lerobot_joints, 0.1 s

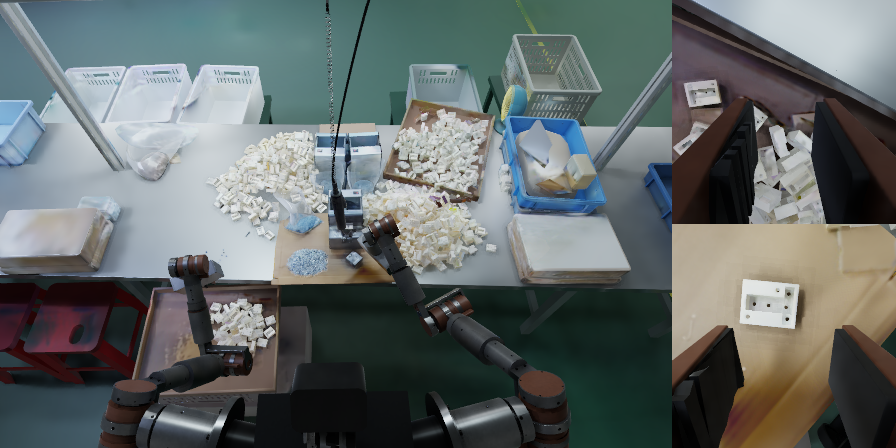R joints -42 99 79 -70 -15 112 72, 564 -170 62, 21 -25 -95, -78 -62 -1, 37. L joints -117 -100 79 -114 15 120 -19, 502 443 53, 30 -1 -95, 39 -91 13, 22. Camera -118 -21 1311, 56 1 -83, -1 -100 -2
{"right_j1.pos": -42.3, "right_j2.pos": 98.6, "right_j3.pos": 78.5, "right_j4.pos": -69.5, "right_j5.pos": -15.0, "right_j6.pos": 111.8, "right_j7.pos": 71.8, "right_grip.pos": 52, "left_j1.pos": -116.5, "left_j2.pos": -100.3, "left_j3.pos": 79.4, "left_j4.pos": -114.3, "left_j5.pos": 15.4, "left_j6.pos": 120.3, "left_j7.pos": -19.1, "left_grip.pos": 30}

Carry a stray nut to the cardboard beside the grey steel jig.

{"right_j1.pos": -44.8, "right_j2.pos": 93.3, "right_j3.pos": 75.4, "right_j4.pos": -79.1, "right_j5.pos": -7.2, "right_j6.pos": 116.2, "right_j7.pos": 65.1, "right_grip.pos": 38, "left_j1.pos": -119.2, "left_j2.pos": -95.6, "left_j3.pos": 81.1, "left_j4.pos": -110.3, "left_j5.pos": 10.5, "left_j6.pos": 120.0, "left_j7.pos": -12.4, "left_grip.pos": 27}
